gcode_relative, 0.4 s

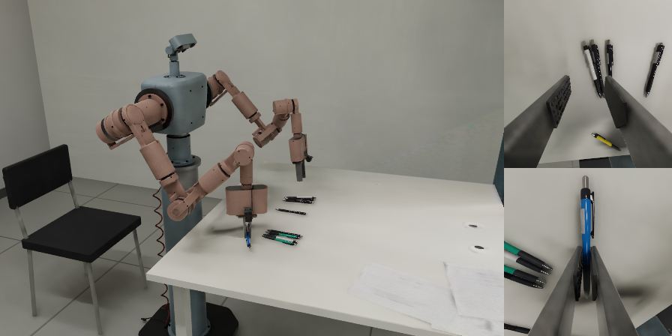R 408 -254 38, 2 -3 -100, -89 -45 -1, 8. L 488 226 100, 14 -8 -99, -1 -100 8, 42. Camera 944 -1676 852, -32 88 -34, 94 34 0

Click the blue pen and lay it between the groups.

T1 G91 G1 X53.1 Y44.7 Z36.5 A27.1 B7.3 C0.0 S0.0
T2 G91 G1 X0.0 Y0.0 Z0.0 A0.0 B0.0 C0.0 S41.7
